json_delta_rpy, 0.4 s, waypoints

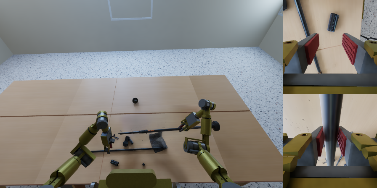R 555 -355 136, -1 48 -87, -99 -10 -5, 22. L 373 230 168, -23 2 -97, -97 12 23, 41. Camera -71 -44 1213, 70 2 -71, -1 -100 -3

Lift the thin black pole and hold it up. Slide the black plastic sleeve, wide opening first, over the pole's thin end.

{"right": {"position": {"x": -0.1, "y": -0.2, "z": -0.2}, "grip": 0.00}, "left": {"position": {"x": -46.8, "y": -33.5, "z": -116.3}, "rotation": {"roll": 5.0, "pitch": -5.6, "yaw": -16.0}, "grip": 0.65}}
